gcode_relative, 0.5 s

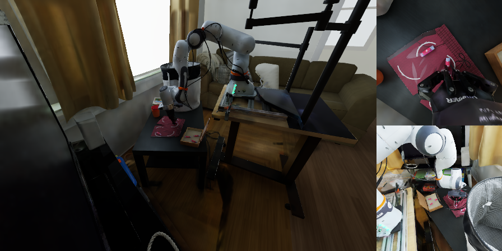R 474 168 33, -11 -20 -97, -87 50 0, 13. Camera -36 1172 744, 29 -78 -55, -94 -35 0

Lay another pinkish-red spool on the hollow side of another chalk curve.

G91 G1 X-0.2 Y0.5 Z-4.7 A0.0 B0.0 C0.0 S0.1
